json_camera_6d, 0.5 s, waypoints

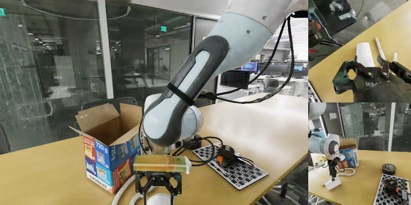R 14 320 466, 1 100 -2, -100 1 8, 78. Camera 526, -2 -96 -29
{"arm": {"position": [0.014, 0.320, 0.466], "rotation": [-0.083, -0.022, -0.996, -0.996, 0.012, 0.083], "gripper": 0.078}}

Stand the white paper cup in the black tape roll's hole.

{"arm": {"position": [0.020, 0.335, 0.471], "rotation": [-0.022, -0.024, -0.999, -1.000, 0.018, 0.021], "gripper": 0.078}}
